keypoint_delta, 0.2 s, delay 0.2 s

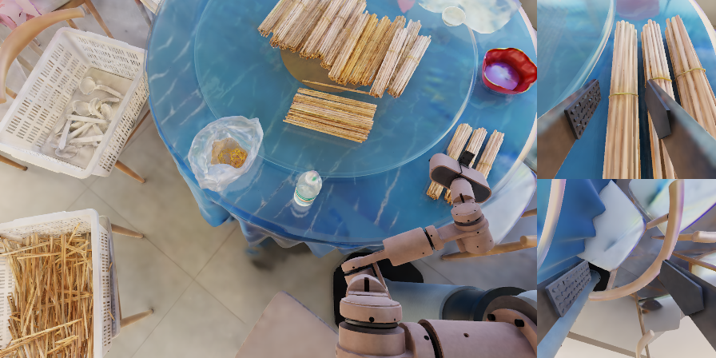R 966 846 297, 2 100 3, 100 -2 -8, 82. L 548 928 338, 38 67 64, 86 0 -51, 50. Camera 982, -2 96 28, 100 2 0

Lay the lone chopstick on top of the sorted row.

R500500500 L494440511495504498505501497
